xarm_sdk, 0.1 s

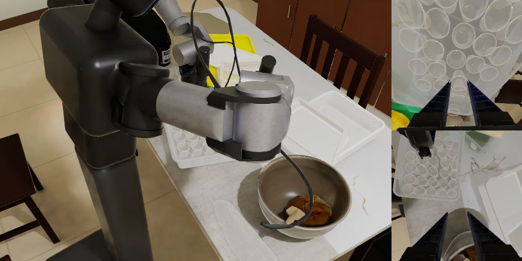R 327 -241 166, 23 37 -90, 95 -30 12, 49. L 304 33 64, 0 1 -100, -100 1 0, 41. Camera -289 -807 978, 42 58 -70, 81 -59 -1
right.set_servo_cartesian([326.9, -240.6, 166.3, 172.3, -24.6, 75.6])
right.set_gripper_position(401)
left.set_servo_cartesian([303.8, 33.4, 63.6, 179.9, 0.4, -90.3])
left.set_gripper_position(337)

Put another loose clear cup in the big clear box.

right.set_servo_cartesian([327.0, -240.7, 166.5, 172.3, -24.6, 75.6])
right.set_gripper_position(394)
left.set_servo_cartesian([304.6, 34.0, 49.9, 179.9, 0.4, -90.1])
left.set_gripper_position(316)
